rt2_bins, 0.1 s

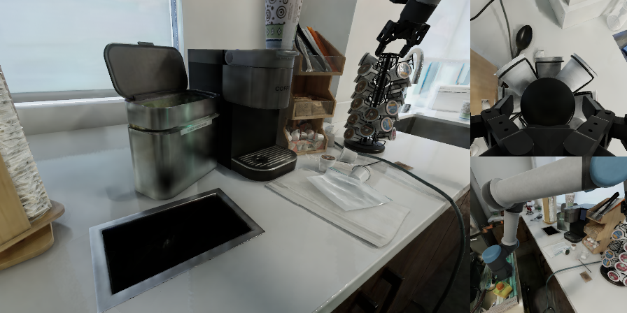R 661 -432 333, 38 -17 -91, -40 -92 0, 85. Camera 271 471 320, 74 -53 -41, -57 -82 4

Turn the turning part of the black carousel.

0 128 128 128 128 128 128 124
